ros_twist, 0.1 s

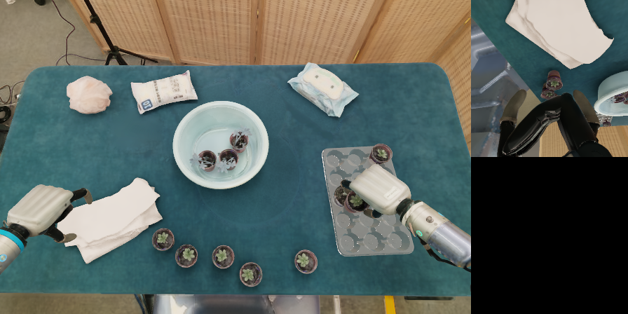R 372 -316 118, -15 22 -96, 82 57 0, 51, tips -20 91 123, -36 132 143, -29 81 87, -42 78 75, -55 82 61. L 359 327 177, -18 -49 -85, 94 -33 0, 68, tips 33 80 127, 49 138 137, 46 76 89, 53 76 66, 69 76 56. Camera 209 -26 859, 37 0 -93, -6 -100 -2

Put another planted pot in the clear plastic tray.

right_twist: {linear: {x: 0.029, y: -0.132, z: 0.003}, angular: {x: 0.01, y: -0.01, z: -0.20}}
right_gripper: {position: 0.039}
right_thumb: {thumb_x: 0.000, thumb_y: 0.000, thumb_z: 0.000}
right_index: {index_x: 0.000, index_y: 0.000, index_z: 0.000}
right_middle: {middle_x: 0.000, middle_y: 0.000, middle_z: 0.000}
right_ring: {ring_x: 0.000, ring_y: 0.000, ring_z: 0.000}
right_little: {little_x: 0.000, little_y: 0.000, little_z: 0.000}
left_twist: {linear: {x: 0.000, y: 0.000, z: 0.000}, angular: {x: 0.00, y: 0.00, z: 0.00}}
left_gripper: {position: 0.074}
left_thumb: {thumb_x: 0.000, thumb_y: 0.000, thumb_z: 0.000}
left_index: {index_x: 0.000, index_y: 0.000, index_z: 0.000}
left_middle: {middle_x: 0.000, middle_y: 0.000, middle_z: 0.000}
left_ring: {ring_x: 0.000, ring_y: 0.000, ring_z: 0.000}
left_little: {little_x: 0.000, little_y: 0.000, little_z: 0.000}
